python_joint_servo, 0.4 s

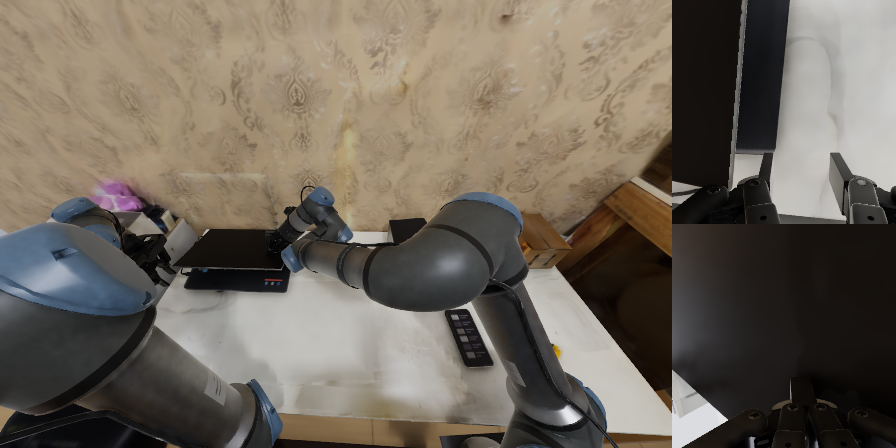R joints -49 -132 -81 -27 127 52, 582 249 121, -11 70 -70, -6 -71 -70, 1. L joints -45 -103 -102 -71 83 134, 484 564 138, 1 -16 -99, -100 -1 -1, 40. Camera 66 1 753, 72 0 -70, -4 -100 -4
right.servo_j([-0.847, -2.311, -1.416, -0.479, 2.216, 0.902])
right.gripper.move(0.001)
left.servo_j([-0.778, -1.796, -1.781, -1.235, 1.451, 2.344])
left.gripper.move(0.040)

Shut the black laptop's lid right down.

right.servo_j([-0.870, -2.420, -1.389, -0.468, 2.326, 0.839])
left.servo_j([-0.832, -1.986, -1.600, -1.226, 1.472, 2.365])
left.gripper.move(0.039)
